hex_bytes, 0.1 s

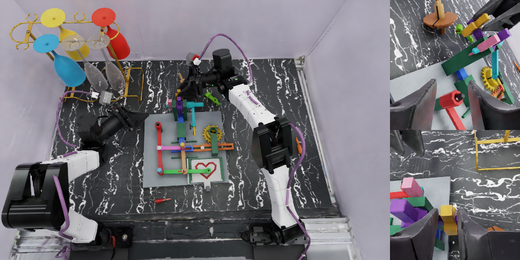R -48 692 432, -98 17 -9, -6 16 99, 25. L -186 710 347, 65 13 75, 62 -66 -42, 40. Camera 839, 1 93 37, 100 -1 0

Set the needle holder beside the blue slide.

8297F27EC7FD8047F4B928008008008008008008E6
